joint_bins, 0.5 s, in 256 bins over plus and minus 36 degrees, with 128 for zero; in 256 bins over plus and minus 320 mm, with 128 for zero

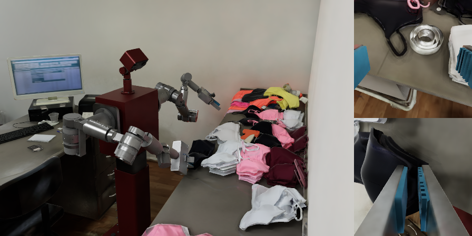R joints -6 90 137 88 -38 -7 18, 273 108 49, 7 78 -62, 27 -61 -74, 9. L joints -73 -43 -20 -105 -61 118 28, 105 800 134, 69 35 -63, 46 -89 0, 74. Torso joints 83. Base. Camera 987 -1220 848, -48 81 -34, 86 51 0

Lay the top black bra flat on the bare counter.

143 130 122 142 135 120 133 0 128 128 128 128 128 128 128 255 128 128 128 128
